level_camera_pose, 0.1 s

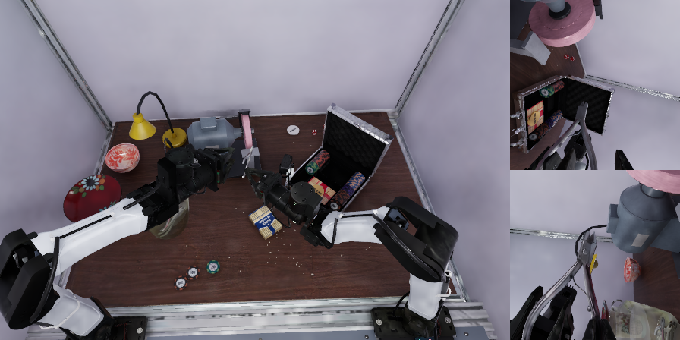R -28 676 448, -73 -4 69, 5 99 11, 7. L -78 623 464, 61 28 74, 8 -95 30, 33. Camera 882, -2 83 56, 100 2 0
R493669362427496569505599511007 L480656366561528574508405530033

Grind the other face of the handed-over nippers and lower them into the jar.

R493668362427496568504599511000 L480656366561528574508405530032
